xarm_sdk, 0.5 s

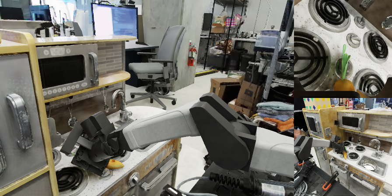R 674 82 95, 76 -6 -65, 37 -78 50, 52. Camera 196 399 550, 61 -71 -35, -75 -66 4
arm.set_servo_cartesian([674.3, 81.7, 94.9, 142.1, -35.0, 49.2])
arm.set_gripper_position(598)

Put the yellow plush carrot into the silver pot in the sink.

arm.set_servo_cartesian([675.2, 75.7, 91.4, 143.1, -35.8, 49.1])
arm.set_gripper_position(621)
